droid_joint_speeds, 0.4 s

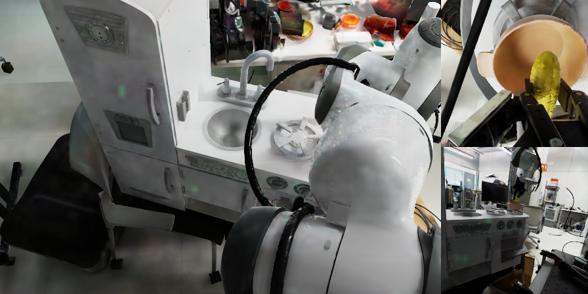R joints -7 41 -27 -79 22 133 -13, 717 -353 383, 27 -12 -96, 42 91 0, 32. Camera 156 39 1047, 60 -1 -80, -2 -100 0

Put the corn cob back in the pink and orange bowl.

[0.00, 0.00, 0.01, 0.00, -0.01, 0.01, 0.00, 1.00]
